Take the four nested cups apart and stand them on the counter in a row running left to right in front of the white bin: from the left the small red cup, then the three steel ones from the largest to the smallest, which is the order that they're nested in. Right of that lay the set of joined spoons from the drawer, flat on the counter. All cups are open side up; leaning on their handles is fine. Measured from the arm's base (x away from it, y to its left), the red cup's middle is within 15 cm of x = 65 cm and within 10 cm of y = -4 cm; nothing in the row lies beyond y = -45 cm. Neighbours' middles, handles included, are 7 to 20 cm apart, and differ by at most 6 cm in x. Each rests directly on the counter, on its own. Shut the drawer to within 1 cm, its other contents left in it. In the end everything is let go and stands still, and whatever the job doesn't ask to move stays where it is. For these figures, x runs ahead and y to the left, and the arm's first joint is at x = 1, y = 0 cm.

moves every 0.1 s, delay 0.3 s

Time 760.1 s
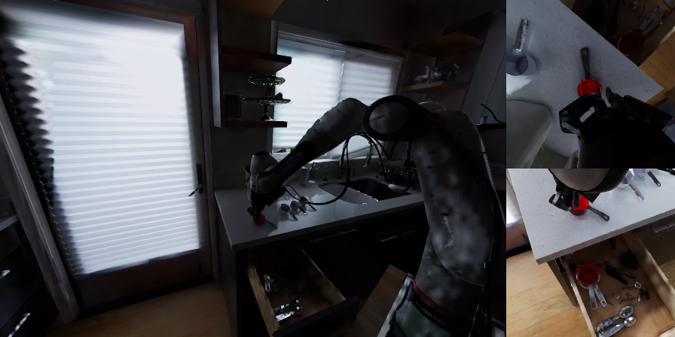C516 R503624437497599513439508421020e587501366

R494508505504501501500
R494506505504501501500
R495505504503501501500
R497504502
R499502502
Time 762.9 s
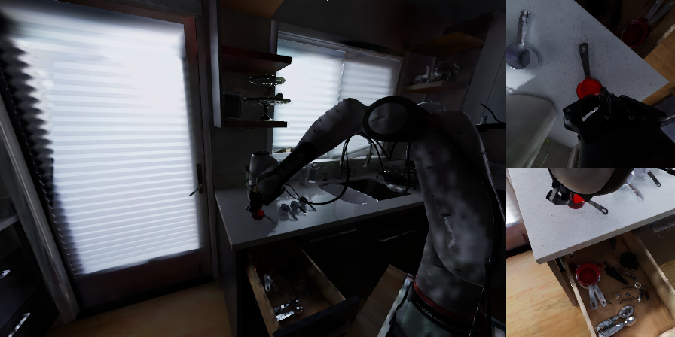C516 R500622440495598518437511423004e587501365

R501498498
hold
hold
hold
hold
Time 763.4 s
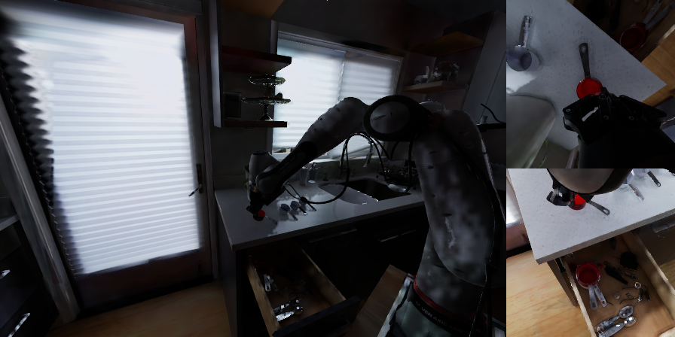C516 R501621439497598517438511422004e587500365

hold
hold
hold
hold
hold
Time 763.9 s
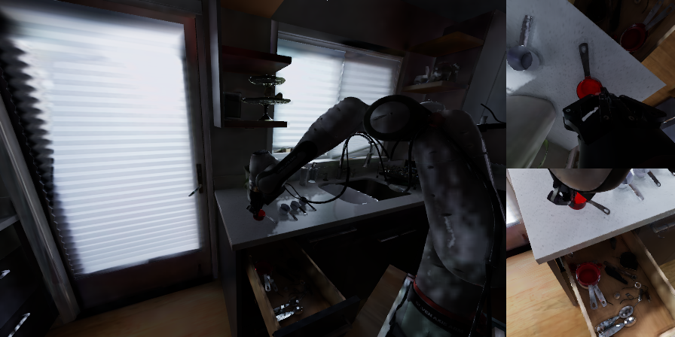C516 R501621439496599516438511422004e587500365

R506501504500503500496
R512501509500506500496
R520501516499512500496
R526500520500518500496
R529500522500523500496
R530499522500525500496
R528501520500524501496
R525501517500522501496
